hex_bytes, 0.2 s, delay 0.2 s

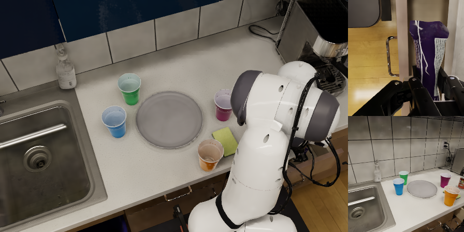R 422 1271 635, -1 100 -1, -35 0 94, 26. Camera 1427, 0 85 53, 100 0 0

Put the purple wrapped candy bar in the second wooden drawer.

7FF801843800800800FFF
